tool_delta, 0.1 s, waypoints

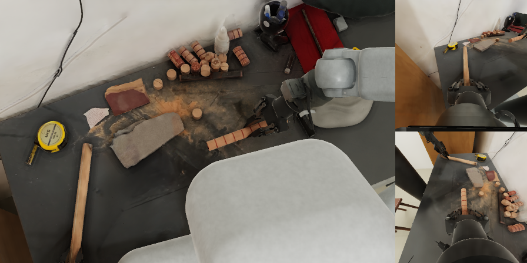R 120 1322 365, -53 82 -19, -35 -1 94, 23. L -284 1352 88, 4 69 72, 100 0 -6, 23. Camera 1365, 0 96 27, 100 0 0

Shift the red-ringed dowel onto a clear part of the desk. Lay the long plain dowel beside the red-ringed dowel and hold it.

R486490528498501505477 L500500500499500501477
